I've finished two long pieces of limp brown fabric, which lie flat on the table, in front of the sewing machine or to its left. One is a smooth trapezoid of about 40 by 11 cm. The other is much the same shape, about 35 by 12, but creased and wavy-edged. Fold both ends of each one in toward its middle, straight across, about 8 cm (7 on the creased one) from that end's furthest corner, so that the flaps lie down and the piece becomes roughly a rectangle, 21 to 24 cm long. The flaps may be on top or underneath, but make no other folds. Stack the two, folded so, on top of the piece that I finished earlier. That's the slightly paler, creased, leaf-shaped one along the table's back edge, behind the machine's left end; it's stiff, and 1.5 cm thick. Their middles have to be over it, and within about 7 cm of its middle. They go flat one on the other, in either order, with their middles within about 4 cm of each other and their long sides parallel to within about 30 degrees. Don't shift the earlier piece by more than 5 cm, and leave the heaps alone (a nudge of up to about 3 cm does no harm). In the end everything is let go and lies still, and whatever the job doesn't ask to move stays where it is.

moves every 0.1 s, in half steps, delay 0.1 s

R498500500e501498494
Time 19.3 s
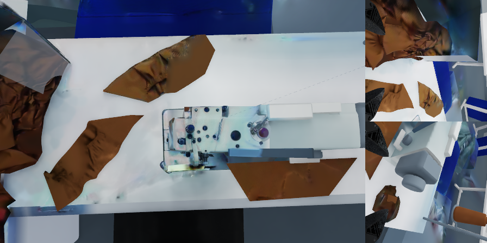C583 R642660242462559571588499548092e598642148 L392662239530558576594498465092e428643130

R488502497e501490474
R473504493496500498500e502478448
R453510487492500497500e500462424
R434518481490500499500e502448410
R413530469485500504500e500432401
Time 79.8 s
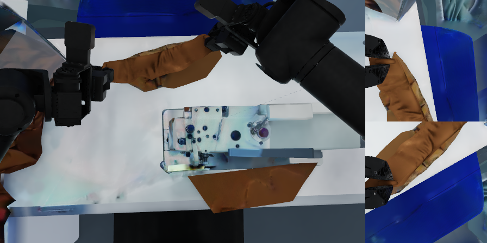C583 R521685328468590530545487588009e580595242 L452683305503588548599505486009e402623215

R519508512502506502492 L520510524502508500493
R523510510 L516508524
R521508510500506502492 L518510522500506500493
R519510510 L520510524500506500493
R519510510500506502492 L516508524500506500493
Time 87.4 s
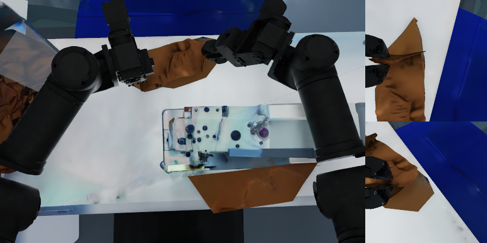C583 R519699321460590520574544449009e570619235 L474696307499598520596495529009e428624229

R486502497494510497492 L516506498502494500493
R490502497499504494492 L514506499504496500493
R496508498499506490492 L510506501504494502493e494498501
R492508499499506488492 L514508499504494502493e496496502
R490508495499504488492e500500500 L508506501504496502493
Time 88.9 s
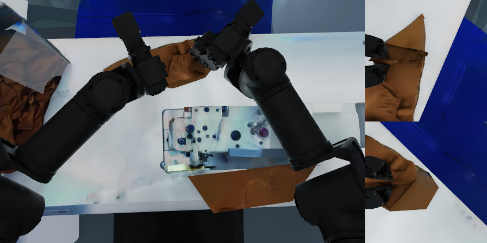C583 R514703320485596522573526437009e564624232 L478701308490595528590496544009e429626228

R500504500501500490492 L510506499e499492506
L506504499e495492506
hold
L498498504
hold
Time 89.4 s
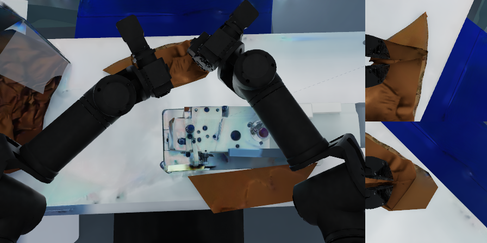C583 R514704320489597523574523437009e563623233 L480702307489595528589497545009e430625228

hold
hold
hold
hold
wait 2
R496502500500504500492
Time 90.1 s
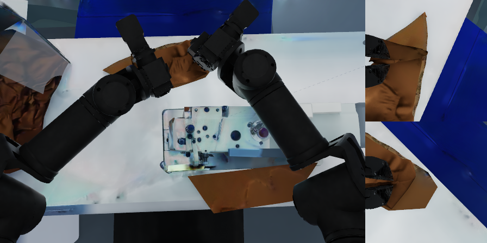C583 R514704320490597523574523437009e563623233 L480702308489595528589497545009e430625228

R494506499500506500492
R488508495500506500492
R488508495500506500492
R488508495500506502492
R487508495500506502492
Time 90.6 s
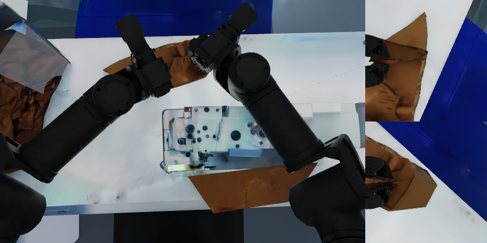C583 R514705320492597524571523433009e562624232 L480702308489595528589497545009e430625228

R488508495500506502492e500496502
R488504497e502494504
R496500502
R498498502
hold
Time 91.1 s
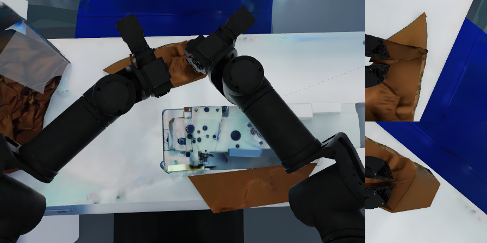C583 R512706320492597524568523430009e562624232 L480702308489595528589497545009e430625228

R496500500
R496500500
hold
R498500500500500500520 L502500500502498500521
R498500500500500500520 L502500500502498500521
R498500500500500500517 L502500498500500500517
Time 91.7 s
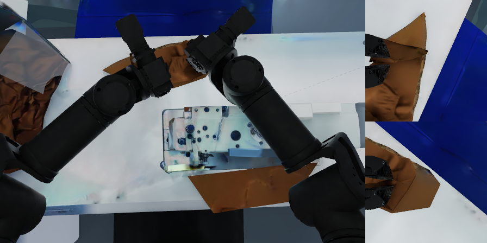C583 R512706320492597524568523431015e562624232 L480702308489595529589497545015e430625228

R498500500500500500508 L500500498500500500507
hold
hold
hold
hold
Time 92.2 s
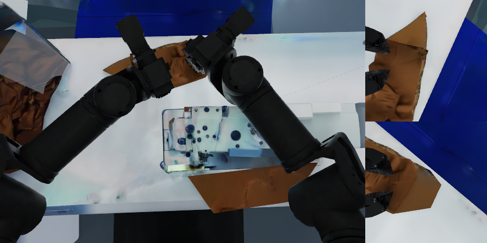C583 R512706320492597524568523431028e562624232 L480702308489595529589496545027e429625228

R500488500 L500488500
R500476500 L500476500
R500468500 L502470500
R502468500 L502468502
R502468502 L500468502e485478510
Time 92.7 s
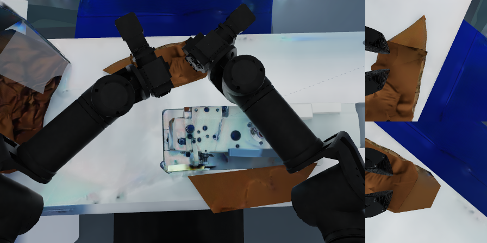C583 R512701319492597524568523431028e563623233 L480697307489595529589497545027e428624229

R502480502e515486510 L500478504e487478511
R502490502e511486509 L497490506
R504496502
hold
hold
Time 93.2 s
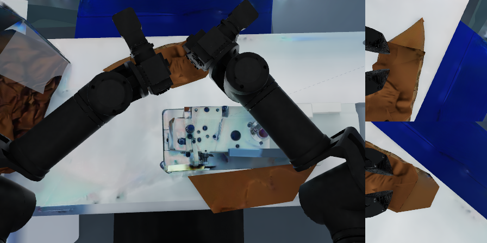C583 R512699320492597524568523431028e566622233 L479695308489595529589497545027e426622230

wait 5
R504490496500498504500 L497500492502506498500
R507478493499496508500 L492500485504510498500
R511474491499494508500 L486500480504512498500
R509474489499494508500 L488500481504512498500
R507474489497494510500 L488498481504512498500e461486492
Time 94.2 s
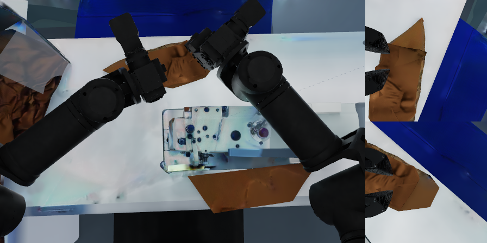C583 R513694319487596524569526433028e571621233 L478694306493594532592494540027e421622228

R509474491497494510500e538486500 L488498481504512498500e461482492
R509480495499496508500e534484502 L485498486504510500500
R511478495501496506500 L488500485504510500500
R507476491499494508500 L490500483504512500500
R509474489499494508500 L488500479504512500500
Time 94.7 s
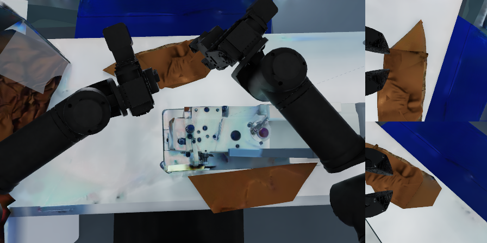C583 R514688316478595522570531435028e579620232 L476694302497593536595491531027e413620225

R511474489499494508500 L488500479504512498500
R509474489499494508500 L488500479504512498500
R511474489499494508500 L488500481504512500500e467486486
R507482493499496506500 L492500485502510500500e477486493
R509484493499496506500 L492498485504510500500
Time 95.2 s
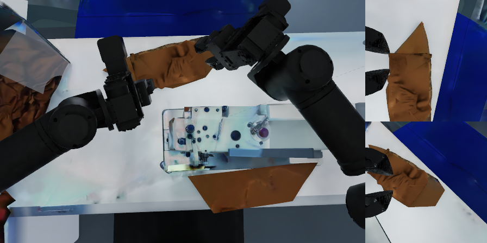C583 R517682314471593520571535439028e585618231 L474694297502592539597489521027e406618221

R507480487499494508500e531486495 L490496483504512498500
R513476487501494508500e535484494 L490498479504514498500
R513476489501492506500 L488500479506512501500
R509476487501492508500 L488500477506512501500
R509474491501494508500 L490500477504512500500
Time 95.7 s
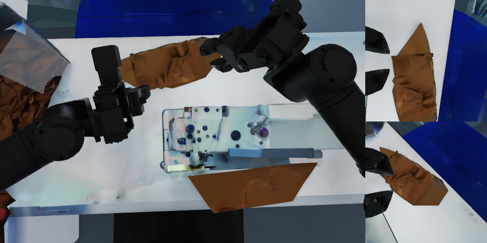C583 R519677310464591518572540442028e592616229 L472693294507590543599487511027e400616218

R511474489501494508500 L488498479504514500500
R511476487501492508500 L490498479504514500500
R513476487503492506500 L488500477506514501500
R513476487503494506500 L490500477506514501500
R510476485501492508500 L489500475504514500500
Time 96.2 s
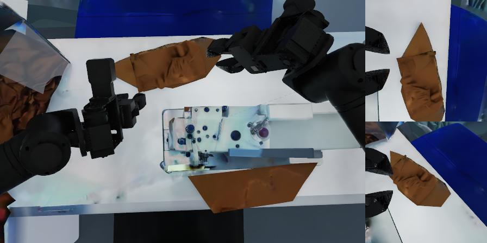C583 R522670307456588516572546448028e598614227 L470692288513588547599486498027e393614213

R509482489501494506500 L490500479504512500500
R511482491503494506500 L490500479504512500500
R513480487503492506500 L492500477504514500500
R515478488503492506500 L488498477506514503500
R513476487503492506500 L489500475506514503500
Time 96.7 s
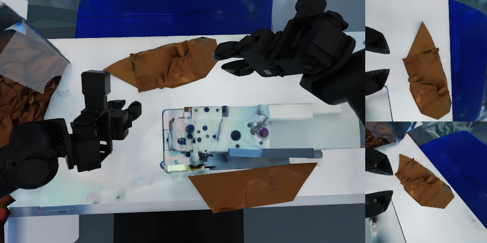C583 R524665304450585515573551454028e602613224 L468691284519585549598487486027e388611208

R514476485505492507500 L491500473506514501500
R509484491504494504500 L492500481504510500500
R511486491504494504500 L492500479504510502500
R511484487505492507500 L492500477504514502500
R517480488505492507500 L491502473504516502500
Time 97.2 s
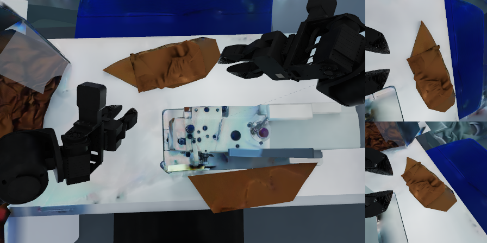C583 R527660301445582515573556461028e606612222 L466691279524583550596488475027e384608203

R516480486505490507500e509508487 L489500475506516503500
R513480487505492507500e507510487 L491500475506514501500
R517484488505494507500 L491500473506514503500
R520484484507490507500 L491500473506516503500
R520480486509490507500 L493500473506518503500
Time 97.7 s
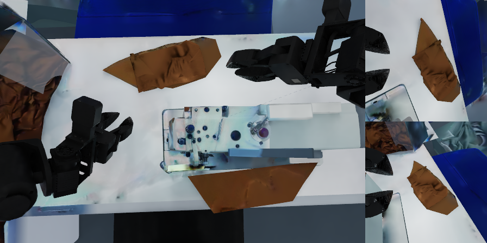C583 R530655297440579514573561469028e609612219 L464690274529581552592490463027e381605198

R519482488507492507500 L489500473506518503500
R515488490506494505500 L492500477504512502500
R515488488508494505500 L490502477504512502500
R518488484509492507500 L495502475506516503500
R522486482509490507500 L491502473506518505500
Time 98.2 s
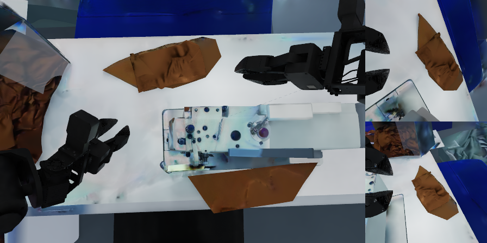C583 R534651294434574515571567479028e613611216 L463690269535578552587494450027e378601194

R522486484507492507500 L493500471506518505500
R517492492506496505500 L492500479504512504500
R517494490506496503500 L494502479502512502500
R518492484508494505500 L496500477504516502500
R522490482510494505500 L493502475506518505500
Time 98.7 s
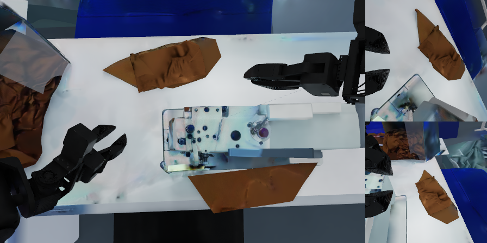C583 R538648290430570515569572488028e616610213 L462689264540577550579498439027e375598189

R522490480510494505500 L493502473506518505500
R513494487506496505500 L494502481504510504500
R513496487506498503500 L496502483504510504500
R516496482508498505500 L498500482506516505500
R523494476510498505500 L497502476504518504500
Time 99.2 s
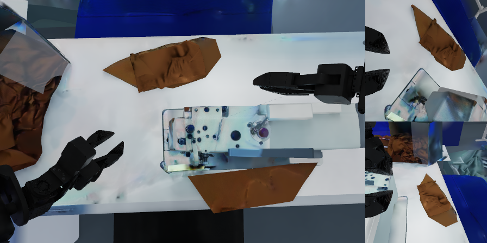C583 R542646286426565517566575496028e619609208 L461689260544576548570504429027e374596186

R523496476510498503500 L497502476504516504500
R514496483506498503500 L498500484504510502500
R512498483506500503500 L498500484504510502500
R514498479508500503500 L498500482504514504500
R521500476508502501500 L498502480503516506500
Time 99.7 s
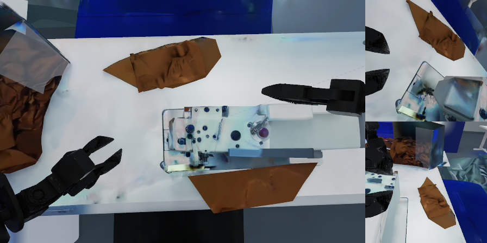C583 R546644281424561521563578503028e624608200 L460689255548576545560509420027e373593183

R521498474508502503500 L498502480505516507500
R516500478508500503500 L498502484504514504500
R516502480506502501500 L500502482502514502500
R516502478504504498500 L501500486504514504500
R519502474504504498500 L500502484504514504500
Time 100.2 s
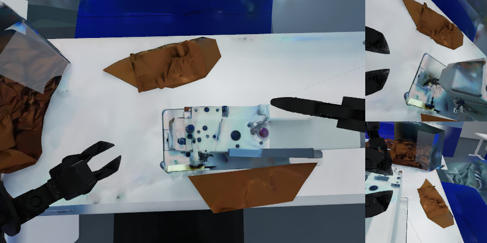C583 R549643276423558526562579506028e629606191 L460689252550576541549514414027e372592181

R519502472506502501500 L502502482504514504500
R519504474506502501500e523456456 L500504482504514504500
R519504476502504498500e521448458 L502502482504514504500
R517506472500504496500 L502502484503514506500
R517506470500504496500 L503502486503514506500
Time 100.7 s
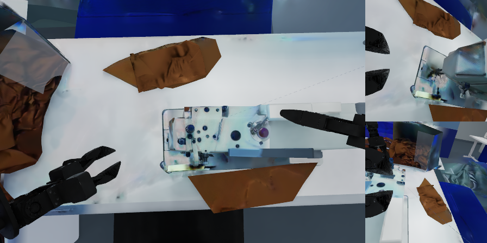C583 R554643270424557531562578508028e633598180 L461690248552577537536519409027e372591180

R517506470500504496500 L503502486504514504500
R517504472500504498500 L501502486504514504500
R510502481 L501502488502508504500
R512500483502504498500 L503502488502508504500
R516502478500504496500 L505502488504512504500
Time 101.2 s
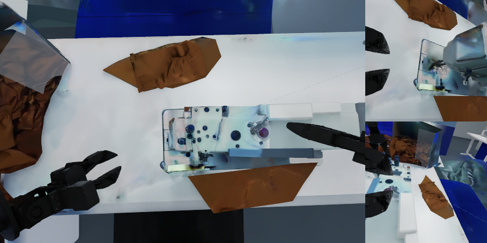C583 R557644265426558534564577506028e633602172 L461690245553578534527523406027e372591179

R517502474500504496500 L505504487504514504500
R519502476500504496500 L506504485504514504500
R517502474498504496500 L508502485504514504500
R512502481 L507502489502510502500
R512502481498504496500 L507502491502510504500
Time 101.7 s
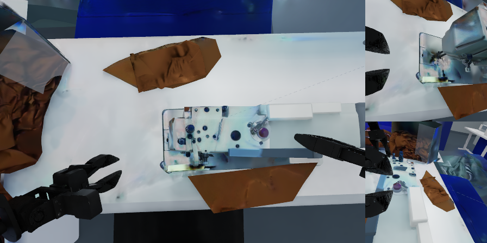C583 R561644259429561536567575504028e631607164 L462691243553579530515526405027e372591179

R516504478498506496500 L507504489503514506500
R517506474498504496500 L511504489504516504500
R519508476499504494500 L511504487504514504500
R519506476497504494500 L509504489504514504500
R512502483 L507502491502508504500
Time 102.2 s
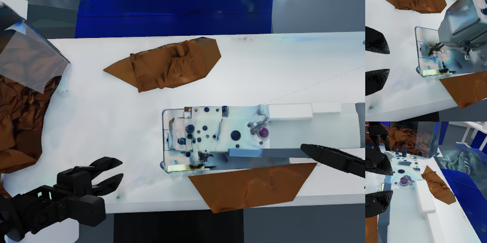C583 R565645253434565538570571500028e629610158 L464692240553581526501530404027e372592180

R512506483498504496500 L509502491502508504500
R516510480497504494500 L513504489504514504500
R519510476495504493500 L513504489503516506500
R519510476497504492500 L513504489501514506500
R517512476497504492500 L513504489504514504500
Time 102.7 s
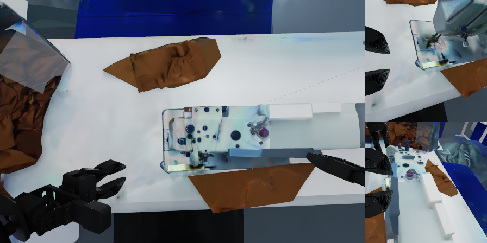C583 R569647249439569538574568495028e628610153 L466693238551583522490531405027e373594182

R516514478495506493500 L515504490504514504500
R518516480495506493500 L517506488501514506500
R520516480495506491500 L519504490503516506500
R520516480495506491500 L519504492503516506500
R518514482495504491500 L517504490503514506500
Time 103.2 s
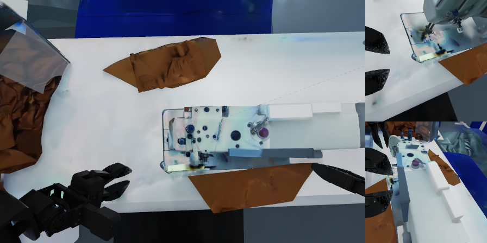C583 R573651244445575538578562489028e626610148 L469695235549585517476532408027e374597184

R518518484495504491500 L519504492503514506500
R518520486495506491500 L521504490503514506500
R518524486495506491500 L521504492503512506500
R518524486495506491500 L521506490501514506500e511528509
R520522486493506491500 L521506490501514506500e511530511
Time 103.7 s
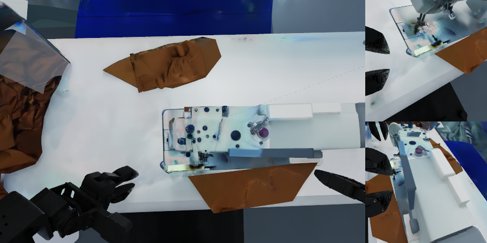C583 R577655240452580537581557484028e625610145 L472696233546588514464532412027e376600188

R513514489495504493500 L517502496502508504500
R513516493497504494500 L516502498502506504500
R515522494497506492500 L521504494503510506500
R517528492495506489500 L525504491503512506500
R513528489495506491500 L525504489501512506500
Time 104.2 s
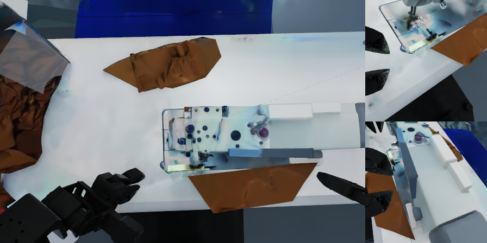C583 R580660239459584536584550478028e624610142 L476698232541590511455531416027e378606191

R513528489495506491500 L525504491501512506500
R513528489495506491500 L523504492501510506500
R513528491495504491500 L523504494501508506500
R513528493495504491500 L525504495501508506500
R513530493495506491500 L527504493501510506500
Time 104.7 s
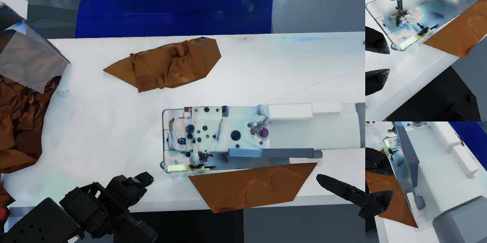C583 R584666237467588534586543472028e623611141 L481699229537593508446529421027e383612197

R513530493495506491500e490514495 L525504495501510506500
R513530493497506492500 L525506495501508506500
R510528497497506492500 L525506495501508506500
R511526495497506494500 L525506493501508506500
R511526495497504494500 L524504497501508508500
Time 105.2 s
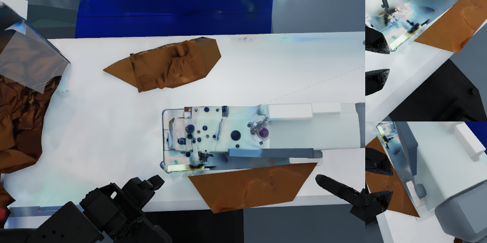C583 R587674236476592532587535466028e621613140 L487701227531595506437525426027e390618204

R512528497497506492500 L527504495501508508500
R512530497497506492500 L528504497501506506500
R509528495497504492500 L527504495499506506500
R511528495497506492500 L526504497499506506500
R511528495499506492500 L526504499501506506500
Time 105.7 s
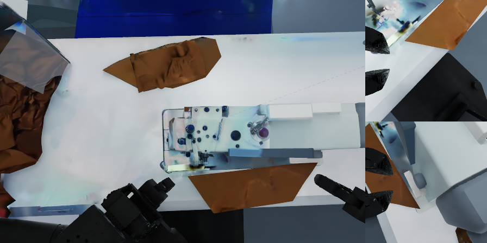C583 R590680235484594531588528461028e620615139 L493702226525597504432521430027e397622210

R511530495497506492500 L526504497501506508500
R508524497497504494500 L524504497501506506500
R508524497499504492500 L526502499501506506500
R512526497499506490500 L524504499499506508500
R509530495497506492500 L530502501499506506500
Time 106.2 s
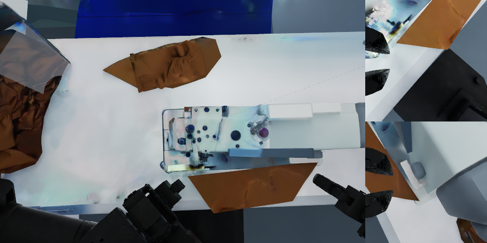C583 R593688234493595530587520456028e619617139 L499703225518598502426515434027e408625217

R508528497497506492500 L530504503501504506500
R510528497497506492500 L528504501501504508500
R511528495497506492500 L528504499501506508500
R509526495497506492500 L526502501501506506500
R506520497499504494500 L520502502
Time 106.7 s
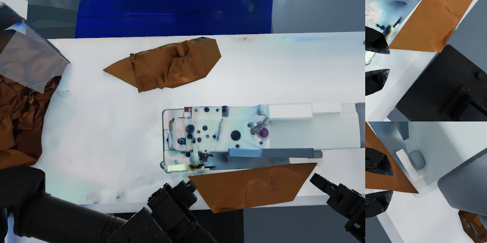C583 R595693234501596529586513451028e617620139 L504704224512599502423510437027e417627223

R506518499498504496500 L518502502500502504500
R508518497498504496500 L516502502499502506500
R506518497499504494500 L520500502
R506516497499504494500 L518502502500502504500
R504514496498504496500 L514502501
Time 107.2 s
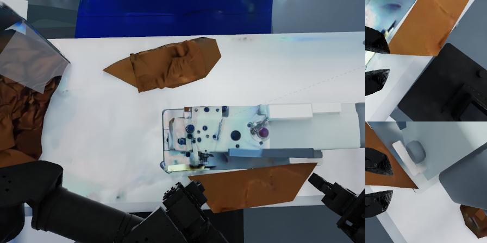C583 R597698233507596527585508448028e615622139 L509705224507600501421506439027e425627226

R506514499498504496500 L514500501502502504500
R506514499 L512500499
R504512498498502496500 L514500501500502502500
R504510496 L510502503
R504510496498502498500 L510500503500502502500
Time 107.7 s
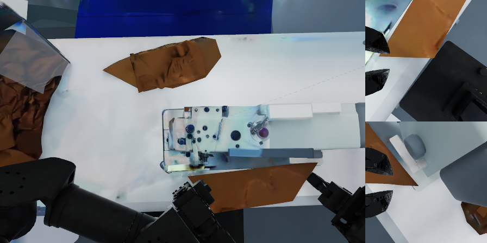C583 R598700233510596526584506447028e615623139 L511705224505600501420504440027e429627227

R506508499498504498500 L512498501
R506510499 L512498501502502502500
R504510498498502496500e506496503 L510500501
R504510498e506494503 L510500501500500502500
R504510496498502496500 L510502501
